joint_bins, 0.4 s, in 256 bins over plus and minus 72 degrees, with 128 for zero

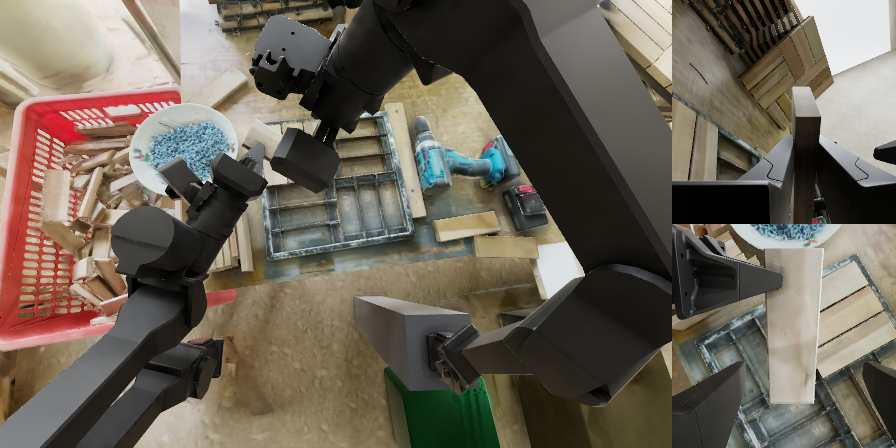R joints 33 111 121 -81 -15 -34, 329 34 235, 12 39 -91, 94 -35 -3, 67. L joints -14 66 14 48 11 -64, 331 114 179, 91 -42 -6, -12 -41 91, 9. Camera 134 19 537, 23 -7 -97, -1 -100 7

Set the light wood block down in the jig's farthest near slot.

128 124 116 137 128 128 198 128 128 128 128 128 128 0
